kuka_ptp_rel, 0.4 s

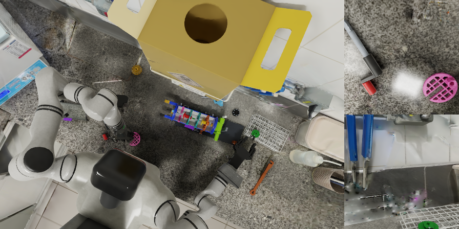R joints -48 127 -96 -102 -30 -15 -319, 327 -408 70, 94 -30 -17, -30 -95 0, 38. L joints -55 -90 116 119 85 105 -296, 117 94 80, -32 -13 -94, 39 -92 0, 12. Camera 216 -84 933, 10 4 -99, 41 -91 0

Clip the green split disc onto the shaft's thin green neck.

R: PTP_REL {A1 3.61, A2 -1.23, A3 0.23, A4 1.34, A5 6.52, A6 2.32, A7 -5.52}
R: GRIP(38.9)
L: GRIP(11.8)
